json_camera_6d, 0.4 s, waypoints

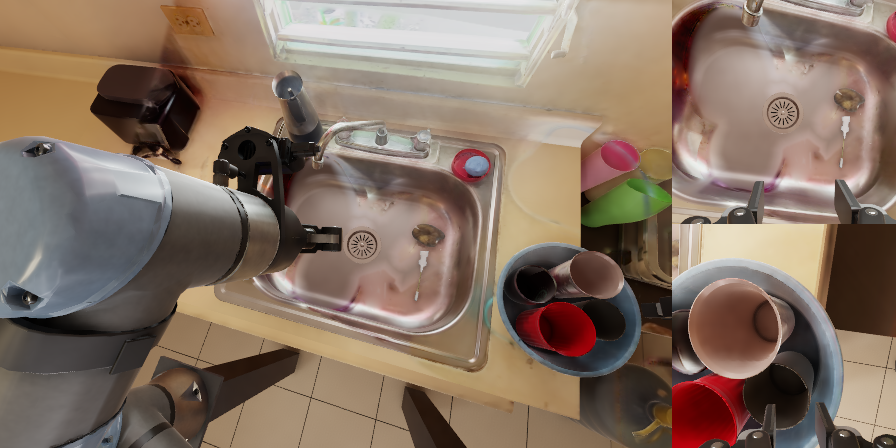R 503 135 443, -12 31 94, 99 15 8, 30. L -36 23 417, 28 8 96, 96 0 -28, 51. Camera 823, -12 -33 -94
{"right": {"position": [0.503, 0.135, 0.443], "rotation": [0.121, -0.939, 0.321, 0.985, 0.153, 0.077], "gripper": 0.030}, "left": {"position": [-0.036, 0.023, 0.417], "rotation": [0.026, -0.997, 0.073, 0.959, 0.004, -0.284], "gripper": 0.051}}

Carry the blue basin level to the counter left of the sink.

{"right": {"position": [0.548, 0.111, 0.459], "rotation": [-0.088, -0.934, 0.345, 0.987, -0.035, 0.158], "gripper": 0.032}, "left": {"position": [0.122, 0.083, 0.447], "rotation": [-0.033, -0.979, 0.201, 0.947, -0.095, -0.308], "gripper": 0.034}}
